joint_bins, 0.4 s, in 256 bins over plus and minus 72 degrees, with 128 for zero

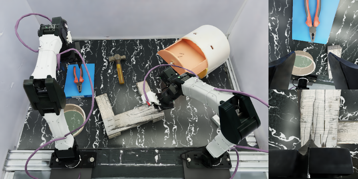R joints 33 93 61 -50 -33 -74, 220 -86 77, -19 52 -83, 94 35 0, 0. L joints 4 114 116 -77 -3 -8, 399 336 187, 27 7 -96, 24 -97 -1, 72. Camera -172 33 944, 50 0 -86, 1 -100 0

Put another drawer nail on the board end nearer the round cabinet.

128 129 129 127 128 127 0 128 128 128 128 128 128 200
